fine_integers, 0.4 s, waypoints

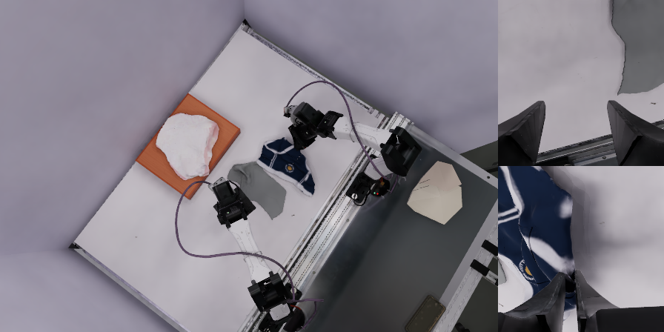R 297 -242 53, 34 30 -89, -21 -90 -38, 9. L 323 94 95, 10 -15 -98, -27 -95 12, 59. Camera 263 128 1394, 10 -15 -98, -82 -57 0
29714,-24155,5315,-27276,3807,-4313,868,32315,9372,9499,29714,-4037,1733,5917

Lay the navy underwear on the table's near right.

30521,-26685,5290,-26835,3663,-5105,77,33089,5912,9178,29955,-3779,2538,5832
